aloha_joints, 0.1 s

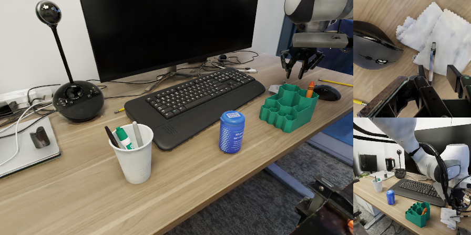R joints -5 54 -18 -86 17 147 13, 691 -263 67, 12 -10 -99, 67 75 0, 37. Camera 252 455 368, 75 -39 -54, -48 -87 -4
[-0.090, 0.947, -0.314, -1.509, 0.303, 2.564, 0.226, 0.42]

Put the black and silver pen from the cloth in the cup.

[-0.093, 0.993, -0.306, -1.489, 0.308, 2.598, 0.230, 0.31]
